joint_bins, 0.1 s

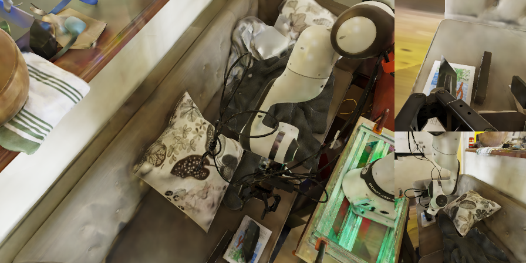R joints -27 56 32 -141 82 150 -13, 264 253 199, -14 84 -52, 98 20 6, 75. Camera 340 496 1188, 25 -37 -89, -83 -55 0

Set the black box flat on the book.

129 128 127 128 129 127 128 219
